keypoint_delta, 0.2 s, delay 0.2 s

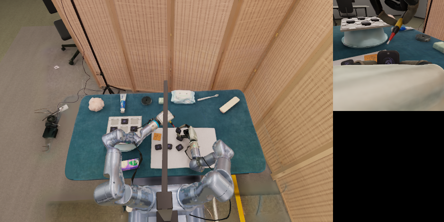R 77 1193 582, -92 15 37, 38 0 93, 39, tips -20 93 121, -35 124 144, -32 80 87, -47 77 77, -62 78 66. L 4 1139 641, 23 94 25, 79 -33 52, 12, tips -2 96 111, 17 114 139, 24 77 98, 36 78 78, 52 78 69. Camera 1287, -1 85 53, 100 1 0

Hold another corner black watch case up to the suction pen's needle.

R504503499506491517494491487t500499501i500500500 L510500498491504496511496508t500500501i500500500
